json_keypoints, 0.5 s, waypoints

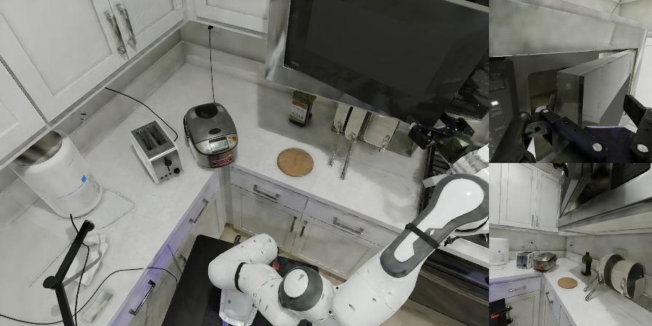R 350 -416 642, 87 49 -2, -49 87 0, 87. Camera -358 -96 1194, 60 16 -78, 25 -97 0
{"arm": {"points": [245.2, -474.6, 644.8, 376.1, -463.1, 641.9, 324.0, -369.4, 642.0]}}

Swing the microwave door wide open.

{"arm": {"points": [172.2, -422.6, 637.6, 302.3, -404.2, 637.2, 245.3, -313.4, 637.6]}}
